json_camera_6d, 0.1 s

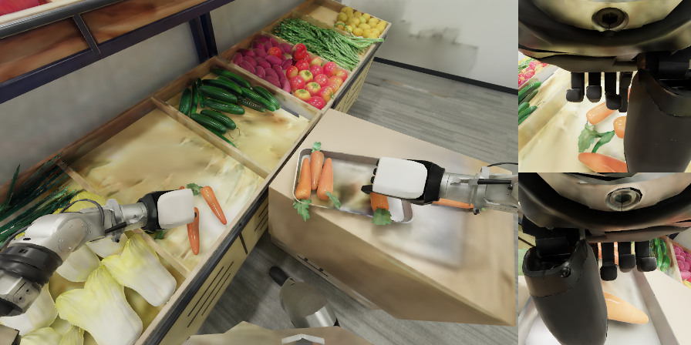R 321 53 505, 12 36 93, -96 -19 20, 50, tips -28 78 185, -26 142 195, -32 92 126, -46 99 117, -68 102 119. L -238 122 539, -22 53 82, -95 8 -30, 70, tips -66 -64 183, -69 -151 190, -57 -90 120, -70 -97 107, -91 -102 104. Camera 830, -4 -58 -81
{"right": {"position": [0.321, 0.053, 0.505], "rotation": [-0.248, 0.915, -0.319, -0.961, -0.192, 0.198], "gripper": 0.050, "thumb": [-0.028, 0.078, 0.185], "index": [-0.026, 0.142, 0.195], "middle": [-0.032, 0.092, 0.126], "ring": [-0.046, 0.099, 0.117], "little": [-0.068, 0.102, 0.119]}, "left": {"position": [-0.238, 0.122, 0.539], "rotation": [0.228, 0.845, -0.484, -0.949, 0.083, -0.303], "gripper": 0.070, "thumb": [-0.066, -0.064, 0.183], "index": [-0.069, -0.151, 0.190], "middle": [-0.057, -0.090, 0.120], "ring": [-0.070, -0.097, 0.107], "little": [-0.091, -0.102, 0.104]}}

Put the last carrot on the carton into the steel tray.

{"right": {"position": [0.318, 0.040, 0.487], "rotation": [-0.253, 0.914, -0.318, -0.961, -0.198, 0.195], "gripper": 0.058, "thumb": [-0.028, 0.078, 0.185], "index": [-0.026, 0.142, 0.195], "middle": [-0.032, 0.092, 0.126], "ring": [-0.046, 0.099, 0.117], "little": [-0.068, 0.102, 0.119]}, "left": {"position": [-0.238, 0.122, 0.539], "rotation": [0.228, 0.844, -0.485, -0.950, 0.083, -0.303], "gripper": 0.069, "thumb": [-0.066, -0.063, 0.183], "index": [-0.069, -0.152, 0.190], "middle": [-0.057, -0.090, 0.120], "ring": [-0.069, -0.097, 0.107], "little": [-0.091, -0.102, 0.104]}}
